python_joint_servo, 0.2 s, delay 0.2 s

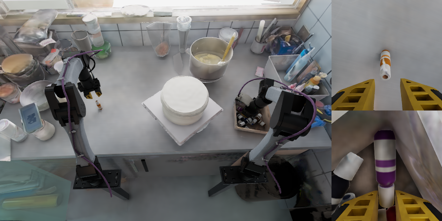R joints -20 104 61 -39 -10 -67, 328 -428 19, 20 11 -97, 73 -68 7, 15. L joints 7 125 114 -83 1 -13, 401 388 106, -8 -3 -100, 35 -94 0, 26. Camera -176 32 882, 52 -2 -85, -3 -100 0
right.servo_j([-0.352, 1.807, 1.065, -0.680, -0.174, -1.161])
right.gripper.move(0.015)
left.servo_j([0.129, 2.182, 1.989, -1.456, 0.023, -0.228])
left.gripper.move(0.026)

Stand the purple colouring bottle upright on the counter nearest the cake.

right.servo_j([-0.361, 1.758, 1.103, -0.791, -0.176, -1.164])
right.gripper.move(0.000)
